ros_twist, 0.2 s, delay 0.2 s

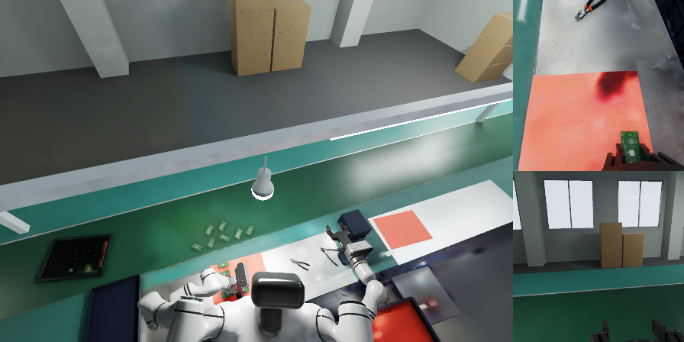R 419 -334 226, 93 24 -28, 25 -97 0, 64. L 172 96 30, 10 -36 -93, -97 -25 0, 27. Camera -78 63 1262, 62 -1 -78, 3 -100 3

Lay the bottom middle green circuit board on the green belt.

right_twist: {linear: {x: 0.000, y: 0.000, z: 0.000}, angular: {x: 0.00, y: 0.00, z: 0.00}}
right_gripper: {position: 0.064}
left_twist: {linear: {x: -0.001, y: 0.000, z: 0.005}, angular: {x: 0.00, y: 0.00, z: 0.00}}
left_gripper: {position: 0.000}
